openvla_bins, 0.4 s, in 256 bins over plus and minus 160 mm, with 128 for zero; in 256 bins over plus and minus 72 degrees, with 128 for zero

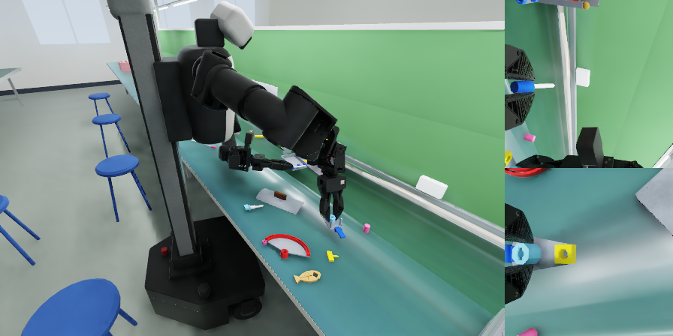R 285 181 832, 9 96 26, 95 -17 27, 24. L 163 -8 1001, 98 13 -13, -17 32 -93, 12. Camera 647, 0 -86 -51

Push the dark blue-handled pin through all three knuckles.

128 128 128 128 128 128 32 115 131 188 121 87 125 0
